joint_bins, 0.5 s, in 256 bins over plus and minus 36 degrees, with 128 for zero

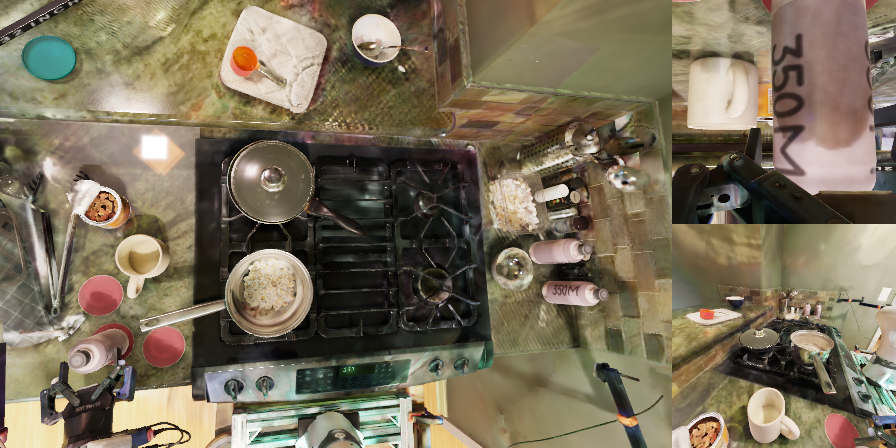R joints 40 7 36 -135 -95 124 135, 290 518 106, 84 20 -50, -23 97 0, 90. Camera 444 216 929, 13 -23 -96, -1 -97 23

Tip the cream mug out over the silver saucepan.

136 58 122 97 208 166 73 141
